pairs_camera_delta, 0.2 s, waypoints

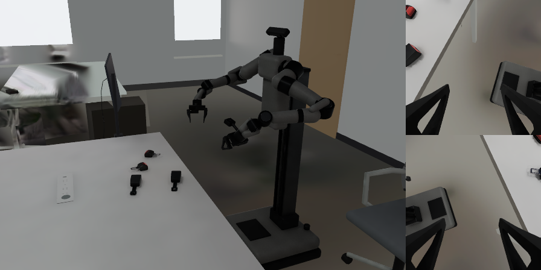R -35 -87 2178, 0 94 -34, -100 -1 -2, 79. L 130 55 1791, -47 49 74, 75 -22 62, 76. Base. Camera 821, 0 -94 -34

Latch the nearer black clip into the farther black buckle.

R: position x=+1 y=+1 z=+0 rotation rx=+0.0 ry=+0.0 rz=-0.2 grip=-1 | L: position x=+0 y=+0 z=+0 rotation rx=+0.1 ry=+0.1 rz=+0.1 grip=+1 | base forward=+1 left=+0 turn_left=+0.0
